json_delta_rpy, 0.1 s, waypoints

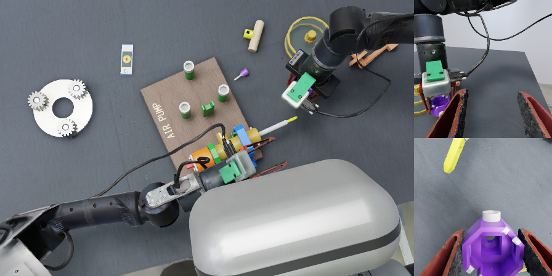R 381 -198 75, -14 22 -97, 82 57 1, 43. L 249 -77 202, 17 -99 -1, -99 -17 -1, 42. Camera 166 75 1037, 17 -5 -98, -26 -96 0

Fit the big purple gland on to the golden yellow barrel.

{"right": {"position": {"x": -0.5, "y": -1.9, "z": 1.3}, "rotation": {"roll": -0.2, "pitch": 0.3, "yaw": -0.4}, "grip": 0.00}, "left": {"position": {"x": 0.6, "y": 0.0, "z": 0.0}, "rotation": {"roll": -0.3, "pitch": 0.5, "yaw": 0.0}}}
